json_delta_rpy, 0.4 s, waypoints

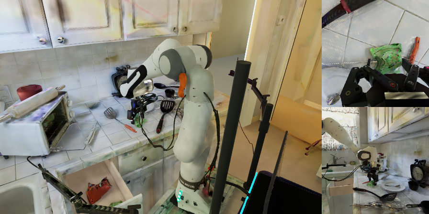R 482 -151 12, -1 -1 -100, -1 100 -1, 87. Camera -324 661 721, 54 -70 -47, -79 -61 0

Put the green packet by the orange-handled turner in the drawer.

{"arm": {"position": {"x": -0.3, "y": 1.4, "z": 0.4}, "rotation": {"roll": 0.1, "pitch": 0.0, "yaw": 0.0}, "grip": 0.54}}
